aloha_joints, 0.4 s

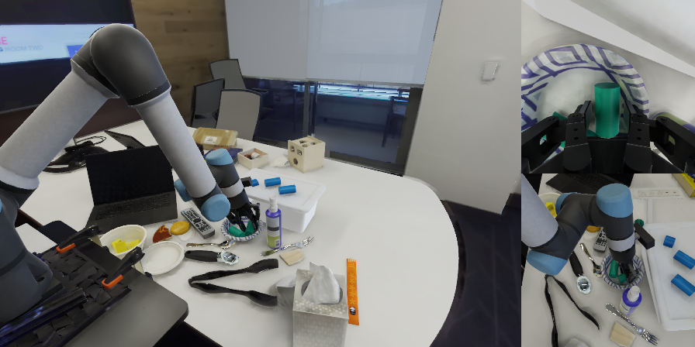R joints -207 -38 111 -177 -98 -49, 591 -183 33, 16 -23 -96, 35 -90 27, 38. Camera -47 -660 653, 74 49 -46, 53 -85 -4
[-3.604, -0.670, 1.931, -3.082, -1.703, -0.856, 0.45]

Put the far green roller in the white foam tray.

[-3.607, -0.669, 1.934, -3.091, -1.695, -0.857, 0.00]
